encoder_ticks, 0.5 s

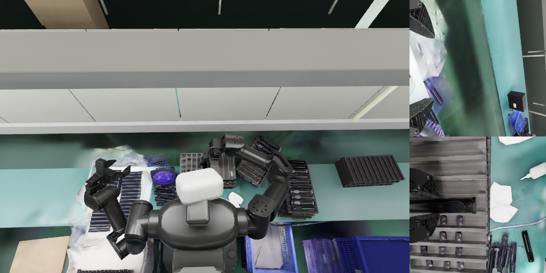R joints -62 -39 67 -111 18 -25 90, 360 -41 226, -1 20 -98, 0 98 20, 25. L joints 12 15 45 -132 -18 55 -81, 376 442 245, 75 -31 -58, -37 -93 1, 92. Camera -91 -12 1440, 47 -2 -88, -2 -100 1
1343,1603,2811,785,2252,1762,3068,25,2181,2214,2561,546,1838,2679,1128,92

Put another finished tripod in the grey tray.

1340,1599,2820,783,2257,1769,3059,40,2181,2214,2561,546,1838,2679,1128,92
